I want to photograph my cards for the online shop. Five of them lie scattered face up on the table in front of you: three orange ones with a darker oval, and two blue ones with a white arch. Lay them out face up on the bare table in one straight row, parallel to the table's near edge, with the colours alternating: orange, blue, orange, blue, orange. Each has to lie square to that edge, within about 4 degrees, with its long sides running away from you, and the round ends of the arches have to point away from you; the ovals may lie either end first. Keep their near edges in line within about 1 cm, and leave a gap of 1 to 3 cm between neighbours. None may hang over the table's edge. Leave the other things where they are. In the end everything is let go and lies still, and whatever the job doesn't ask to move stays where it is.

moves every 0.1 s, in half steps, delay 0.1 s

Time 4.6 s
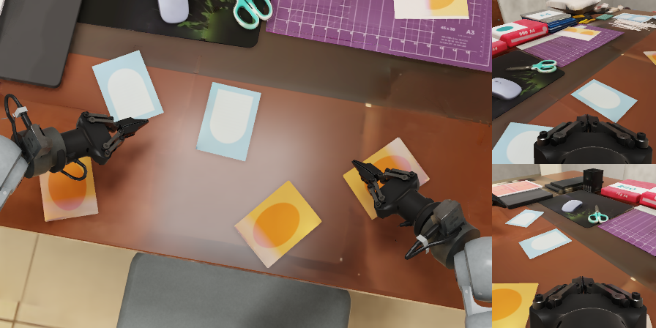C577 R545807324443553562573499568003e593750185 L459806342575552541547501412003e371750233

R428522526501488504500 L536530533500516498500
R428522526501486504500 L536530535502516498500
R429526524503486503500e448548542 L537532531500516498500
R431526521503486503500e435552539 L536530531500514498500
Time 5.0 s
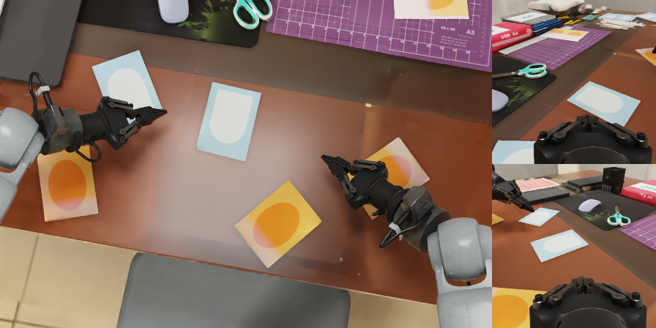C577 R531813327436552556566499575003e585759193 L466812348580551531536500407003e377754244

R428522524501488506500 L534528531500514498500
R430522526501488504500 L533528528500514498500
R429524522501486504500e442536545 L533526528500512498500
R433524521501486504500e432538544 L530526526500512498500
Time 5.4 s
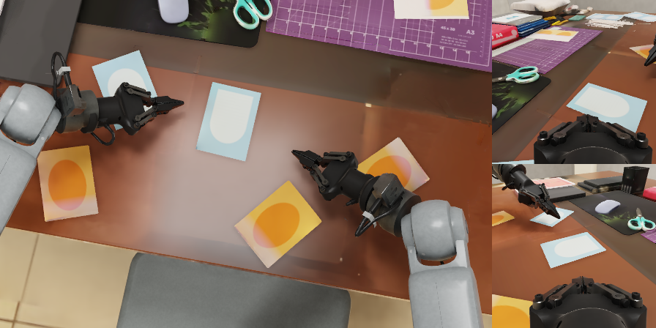C577 R520817331431551551559500580003e577765200 L472816353583550524528500404003e384757254

R438516526501490506500 L526524523500512498500
R451512521503492503500 L521520520500508500500
R468510511e453518521 L513514512
R473510506500496500500e442520517 L514510507498506500500
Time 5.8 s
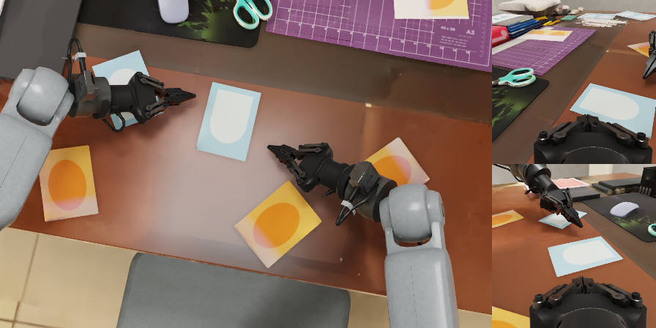C577 R510821334426549546553500585003e568770207 L477820358585549519522500402003e391758262

R472504510499498504500 L514510507500508498500
R474504510499496504500 L515508511
R483504508e460510515 L508512507498504500500
R489508505e455512508 L506512501
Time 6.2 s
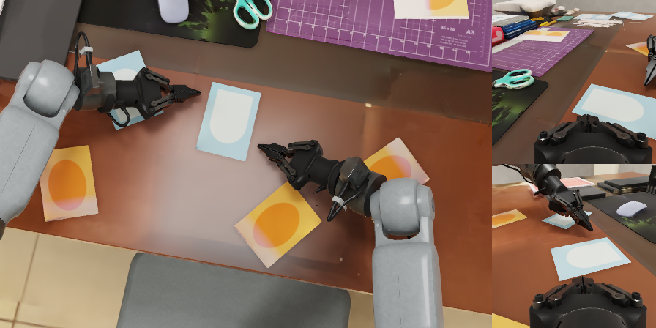C577 R505823335425549544551500586003e561772210 L479822359586549516518500402003e394758266

R493506506 L503510503
R498512500 L502512498
R500512500 L502512498
R500512500e478504503 L504512499
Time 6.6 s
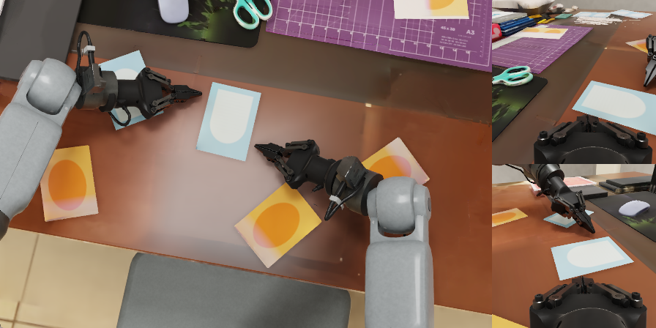C577 R504825335424549544550500586003e556774211 L479824360586549515517500402003e396758268

R500512500e476504503 L504512499
R497506503 L504506499
R498504500
R500504498
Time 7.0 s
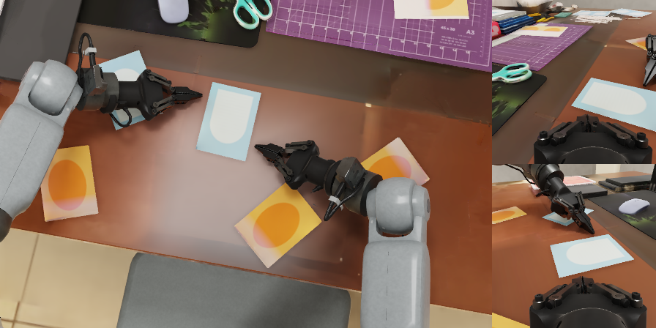C577 R504826336424548544550500586003e553774211 L479825359586549515517499401003e396758268

R500504498
R500504500
R500504500
hold
R500504498
R500504498
R500504498 L500504500
R500504498 L500508500
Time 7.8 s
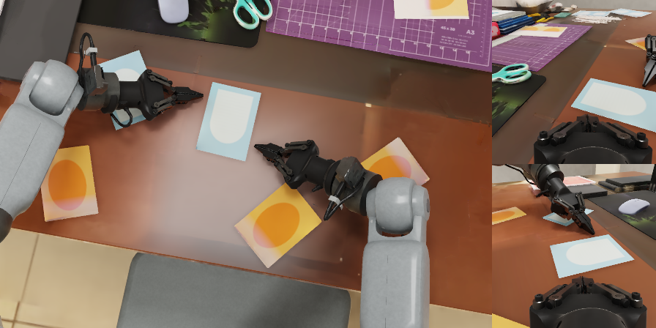C577 R504826336424548544551500586003e553774211 L480825359586549514517499401003e397758268

L500506500
L498504498
L498504498
L498504498
L498504498
L498504498
L498504498
L498504498
L498504498
R497504495 L502504502
R494504493 L505504503
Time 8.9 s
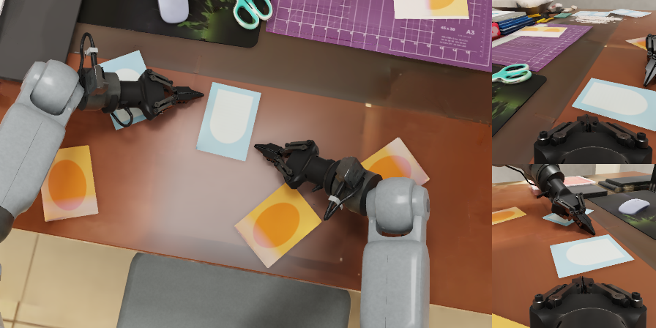C577 R504826336424548544551500586003e553774211 L480826360586548515517500401002e397758269

R488504490 L510504506
R483504487 L512504510
R478504482 L517504511
R475504479 L519502510
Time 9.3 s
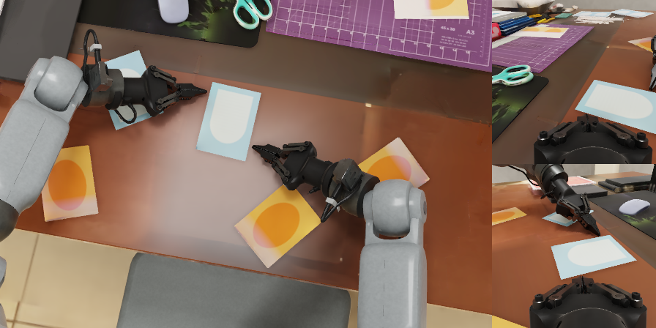C577 R503826335425548545551500586003e552774210 L482826362586548515517500401002e399758271

R473504479 L520504508500504500505
R473504481 L522504507500506500505
R472504484 L522504507500506500500
R472504484 L522502505500506500500
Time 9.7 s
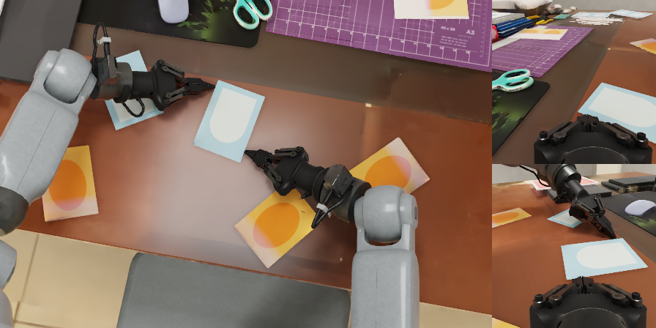C577 R498826333425548545551500586003e550775207 L486826364587548513514500401003e404757275

R470504486 L521504503498506502500
R469504488 L523504501498506502500
R469504488 L525502501500506500500
R469504490 L522502499500506500500
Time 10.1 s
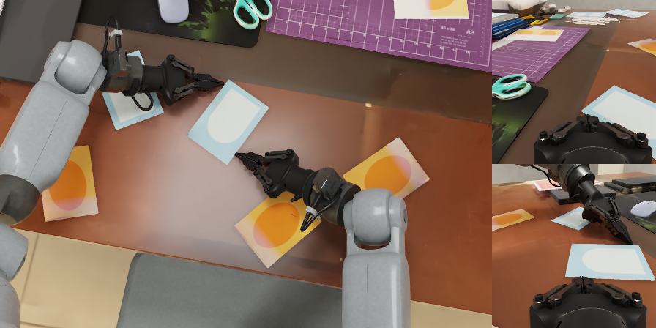C577 R494826332425548545551500586003e548775206 L490826365587549510511500401003e407756278

R470504492 L522504497498506500500
R468504495 L522504497500506500500
R478504495 L514502497
R489504494 L505502497
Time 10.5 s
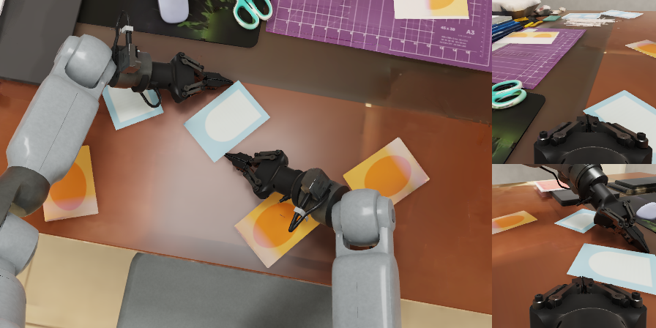C577 R490826331425548545551500586003e546775206 L494826366587548507508500400003e411756281

R497504495 L501502496
R497504495 L501502496
R497504495 L501502496
R497504495 L501504496
R497504495 L501502496
R497504495 L501502496
R500492492500500498505 L494490493498500502505
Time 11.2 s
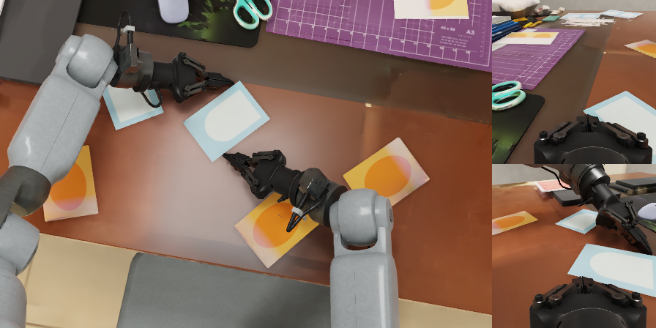C577 R489826331425548545551500586003e546775206 L495826366587548507507501400004e410756281

R502480491500500498505 L488476490499500504505
R515470486500500500519 L466470477500500508517
R531466483502502500517 L454468467501498512515
R530478487502502500512 L467476479502498508510
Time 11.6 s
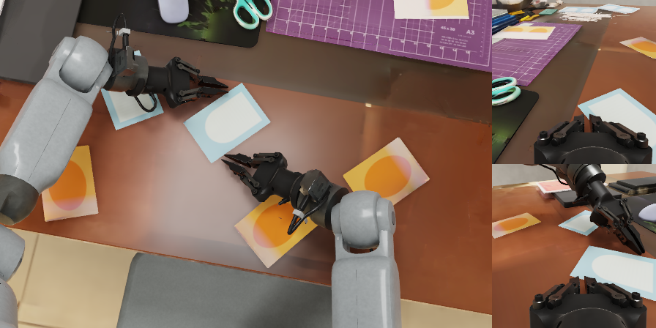C577 R491822329425549545552501586020e547775203 L488824359583555505508498400019e403756276

R528480486502502500525 L471476478504500507523
R531474485502502500522 L457476471503498512521
R537472484502502500516 L441476466501496514515
R543470480502504500530 L449474464501498514524
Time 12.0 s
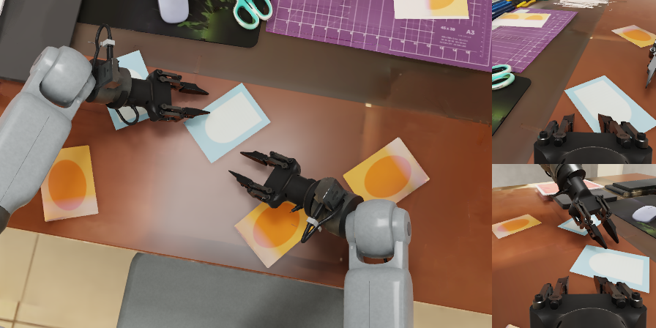C577 R497818325426549546553501585044e549774198 L479822352578562506509498400041e392755268

R546466477500504500527 L449476462501498514521
R546466477500504500519 L449478464503498514515
R547466479502504500509 L447482463501498514517
R546466476502502500505e540484467 L447482463502498516514
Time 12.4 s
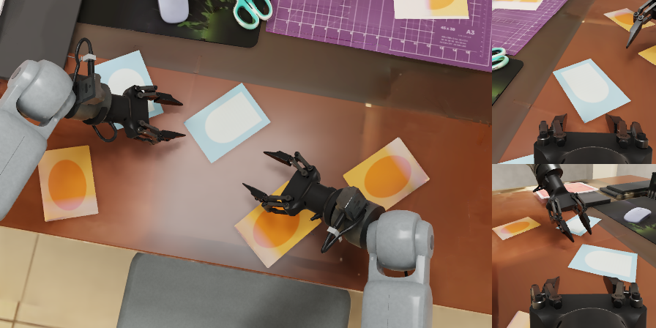C577 R504813322427549547555501584070e552773194 L469820344571570506511498401063e382752261

R546466476502502500500e544484468 L447484463502498516510
R546472477502502498500 L449484462501498514500
R542472478502504498500 L447488463501498514500
R539470481 L447490463501498514500
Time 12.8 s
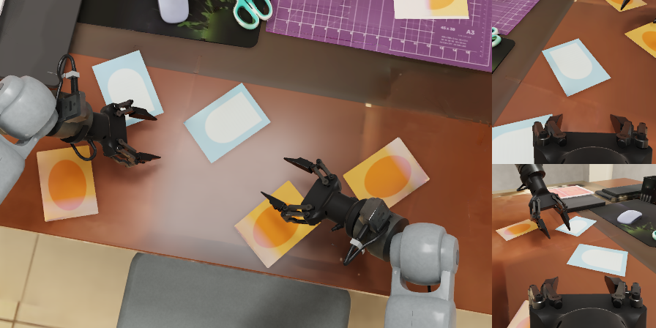C577 R514807317428549549557501582074e559770188 L456819334561579506513498401075e371745254

R533472482 L447492463501498514500
R531474485502502500500e532484479 L446492461500496516500
R530476485e534482476 L447494465499496515500e468470468
R520486487 L473492481502500508500e485486479
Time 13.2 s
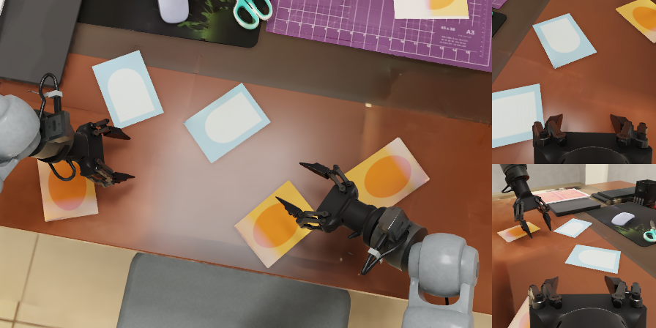C577 R519803314428548551558501581074e562768184 L446820326552585506515498401075e364739248

R515488493500502498500 L476494485501500506500
R509486494 L474494483502498508500
R511486494 L470496484500498508500
R509488494 L479494488501500506500
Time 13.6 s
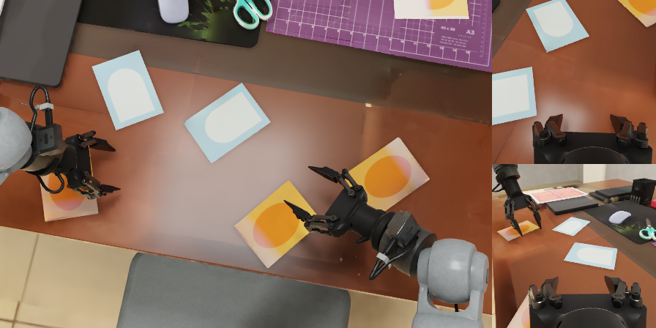C577 R522802312429549551559501581074e564766182 L440820321547588506516498401075e361736244

R507488496e519490492 L482494494
R504490499e519490494 L487494495501498504500
R500494498 L489494498
R495496497 L492492502
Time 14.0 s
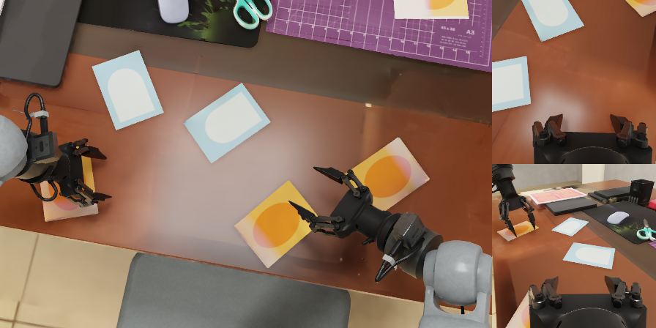C577 R524801312430549551559501581074e566765181 L436821318543590505517498401075e359733243

R496494499 L492494502502500502500
R496494499 L494494501
R496494501 L494494501502500502500
R498496500 L492494502
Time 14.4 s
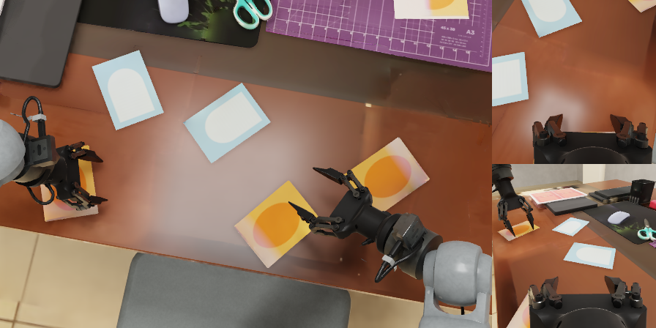C577 R523801312429549551559501581074e567765181 L434821316542591505516498401075e358732242

L495492507
L500492508
L502492510
L502492510
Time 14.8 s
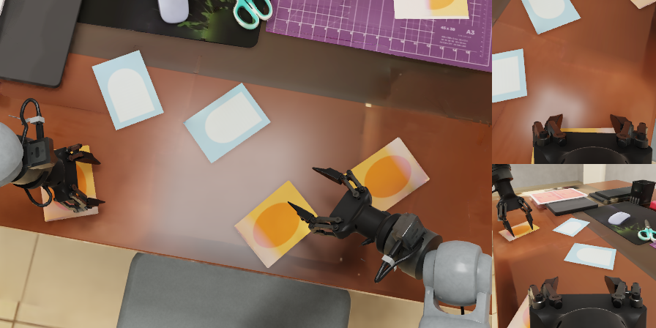C577 R523801312429549551559501581074e567765181 L434821316541591505516498401075e357731242

L502492510
L502494508
L501494506
L500496502
hold
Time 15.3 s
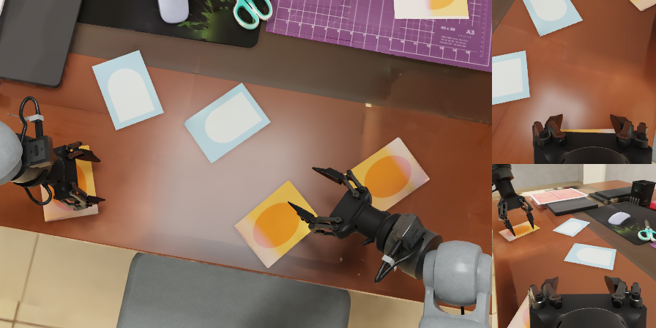C577 R523800312429549551559500581074e567765181 L434820317542591506517499401075e357731242

hold
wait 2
R501502496502502500500e502494489
R506510482504506499500e515480464
R511524459503510497500e530456434
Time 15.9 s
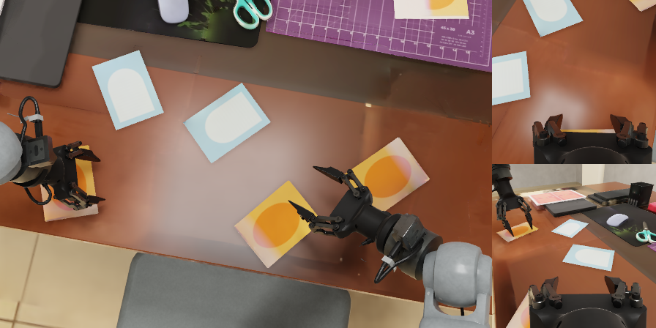C577 R524800312431547554561498579074e569762177 L434820317542591506517499401075e357731242

R514532435502512498500e544434412
R513528421500514500500e555412406
R510522416498516502500e560398409
R504516415497516503500e558394422
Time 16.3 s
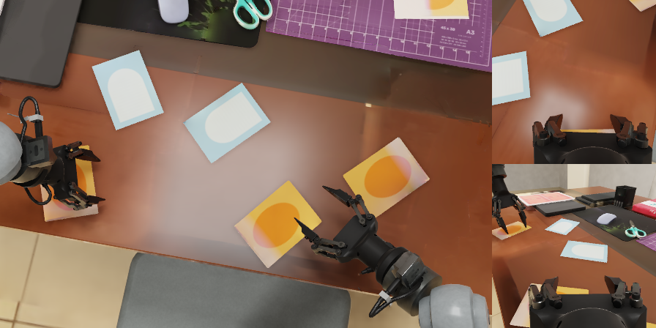C577 R527802303437545563569495572074e576751164 L434820317542591506517499401075e357731242

R501510420495516505500e552400439
R500506434493512506500e542416460
R498508453493506504500e528446477
R497506476e512476491
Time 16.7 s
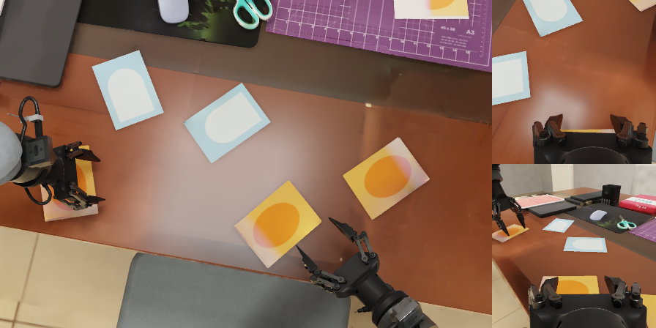C577 R528803290443544569577500564074e585734153 L434820317542591506517499401075e357731242

R498504490
hold
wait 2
R500516500 L500504502
R500530500 L500508502
